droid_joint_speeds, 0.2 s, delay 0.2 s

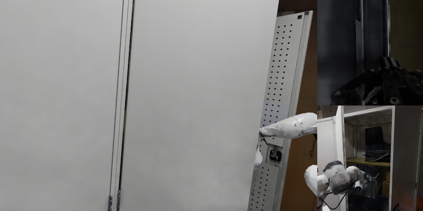R joints 98 -53 -95 -135 117 151 -90, 613 139 291, 72 70 0, 1 -2 100, 5. Camera -128 998 658, 80 -60 -11, -59 -80 9

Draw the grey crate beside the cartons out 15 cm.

[-0.10, 0.00, 0.04, -0.07, -0.02, 0.00, 0.01, 1.00]
